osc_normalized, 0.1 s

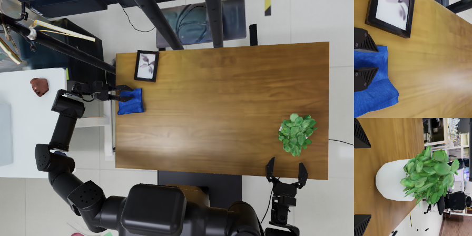R 143 -449 42, 93 -16 -34, -17 -99 0, 108. L 429 292 41, 2 -71 -70, -100 -3 0, 27. Camera 310 -182 1126, 0 21 -98, 1 -98 -21

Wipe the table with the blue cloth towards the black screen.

[0.000, 0.000, 0.000, 0.000, 0.000, 0.000, -1.00, -0.014, -0.141, 0.000, -0.034, -0.001, -0.023, 0.51]
